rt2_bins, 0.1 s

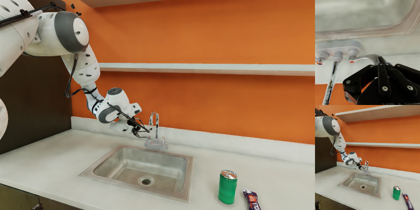R 765 0 202, 59 -5 -80, 9 100 1, 0. Camera -90 -372 538, 95 26 -16, 27 -96 3

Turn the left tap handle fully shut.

0 130 129 128 128 128 128 254
